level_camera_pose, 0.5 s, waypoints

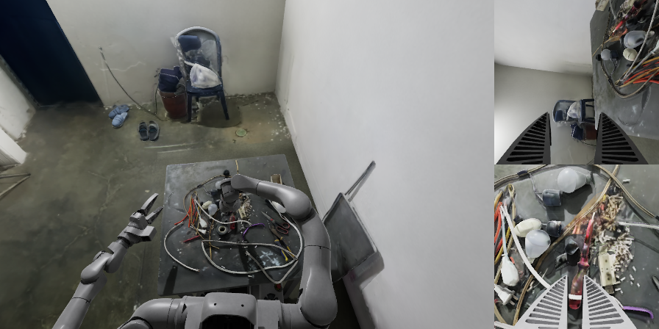R -79 1190 629, -5 98 21, 97 -1 26, 22. L -427 1060 608, 31 22 93, 5 97 -25, 79. Camera 1281, 1 78 63, 100 -1 0
R480797407495598521597499526022 L393765402531522593505597475079

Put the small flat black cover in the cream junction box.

R474801403496598517596499528024 L393765402531522593505597475080
